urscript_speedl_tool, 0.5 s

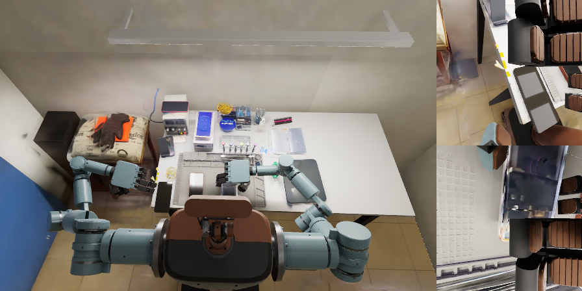R 53 1228 563, 5 100 8, 91 -2 -42, 78, tips -68 -58 116, -93 -150 119, -69 -161 116, -14 -82 62, 5 -92 53. L -375 1141 511, -4 96 27, 99 0 14, 88, tips -76 64 114, -93 162 114, -70 177 111, -12 82 61, 8 92 53. Camera 1271, -1 84 54, 100 1 0

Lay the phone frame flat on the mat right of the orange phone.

speedl(in_tool([-0.026, -0.027, 0.007, 0.04, -0.01, -0.05]), a=5) # right
rq_move(153) # right
set_thumb([0.000, 0.000, 0.000]) # right
set_index([0.000, 0.000, 0.000]) # right
set_middle([0.000, 0.000, 0.000]) # right
set_ring([0.000, 0.000, 0.000]) # right
set_little([0.000, 0.000, 0.000]) # right
speedl(in_tool([0.000, 0.000, 0.000, 0.00, 0.00, 0.00]), a=5) # left
rq_move(98) # left
set_thumb([0.000, 0.000, 0.000]) # left
set_index([0.000, 0.000, 0.000]) # left
set_middle([0.000, 0.000, 0.000]) # left
set_ring([0.000, 0.000, 0.000]) # left
set_little([0.000, 0.000, 0.000]) # left
